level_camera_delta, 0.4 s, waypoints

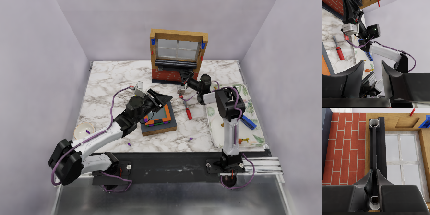R 125 806 719, -81 -2 58, 0 -100 -3, 8. L 33 685 440, 65 12 75, 33 -94 -14, 40. Camera 949, 0 87 50, 100 0 0

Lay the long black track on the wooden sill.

R501503506500500500492 L500500500500500500501
